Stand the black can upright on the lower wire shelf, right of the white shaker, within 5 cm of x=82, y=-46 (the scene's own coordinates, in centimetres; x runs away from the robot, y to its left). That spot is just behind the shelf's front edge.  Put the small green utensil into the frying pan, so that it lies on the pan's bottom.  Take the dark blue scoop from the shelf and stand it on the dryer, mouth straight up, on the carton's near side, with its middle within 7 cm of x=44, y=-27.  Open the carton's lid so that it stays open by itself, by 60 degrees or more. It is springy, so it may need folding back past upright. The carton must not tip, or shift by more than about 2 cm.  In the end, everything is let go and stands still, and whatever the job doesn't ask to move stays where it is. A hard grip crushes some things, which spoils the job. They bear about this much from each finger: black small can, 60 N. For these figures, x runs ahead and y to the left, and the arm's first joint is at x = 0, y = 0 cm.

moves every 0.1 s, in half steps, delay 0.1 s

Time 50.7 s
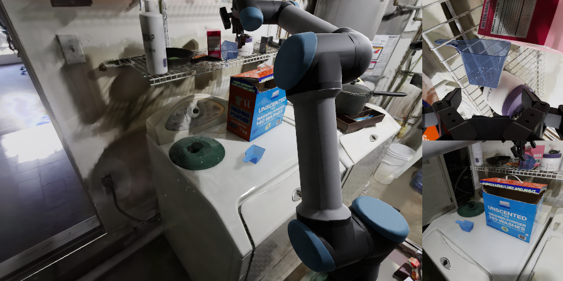C534 R536540528505575566474438574084

R499510502
R499506502
R498504500
hold
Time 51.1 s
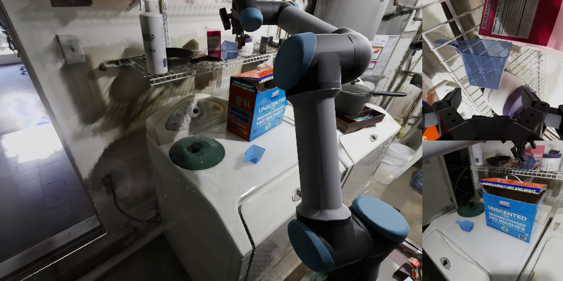C534 R536541529506576565474438574084

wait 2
R497508503495500497500
R496514507491498496500
R492518510488498495500
R492518508489498497500
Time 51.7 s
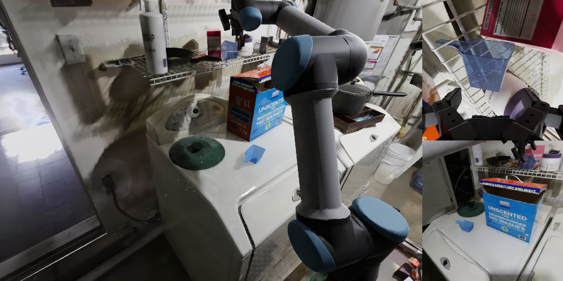C534 R536543530507578562473442577084

R492520508487498497500
R493514506491498498500
R493512506491498496500
R494514508491500496500
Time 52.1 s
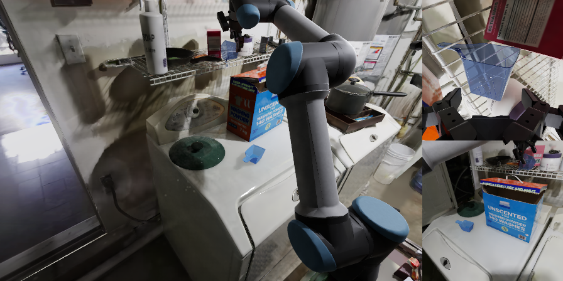C534 R535546531508582557471447580084

R492516508489500497500
R492516508489498499500
R491514506491498498500
R491512506491498498500
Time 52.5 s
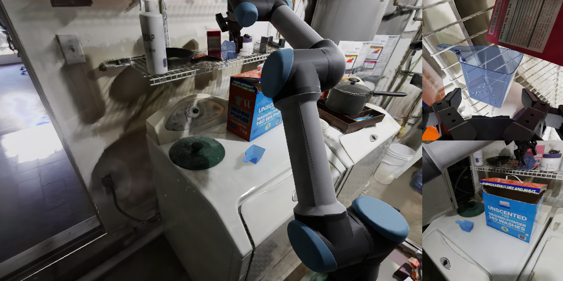C534 R534548532509586551469454583084

R495510503493500498500
R495510503
R494510501498500499500
R495510503498500499500
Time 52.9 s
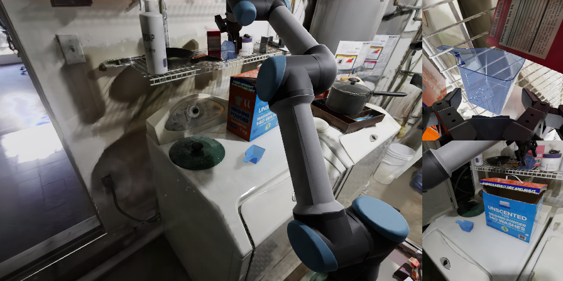C534 R533550533510587548469457585084

R494508501
R494508501498500499500
R496506501
R496504501
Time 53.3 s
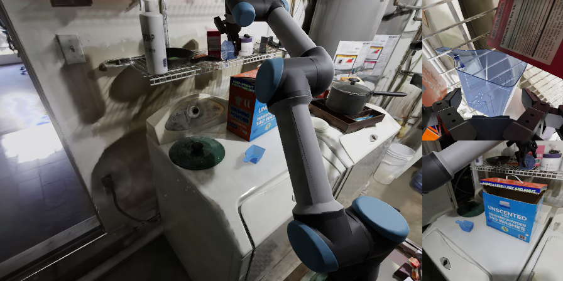C534 R533552534510588547468458585084

R496504501498500499500
R496506501
R496504501
R496506499
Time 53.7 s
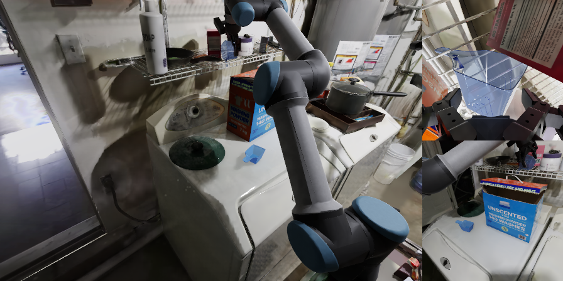C534 R533553534511588545468460586084

R496500499500498500500
R496500499
R496498499498500499500
R496500501
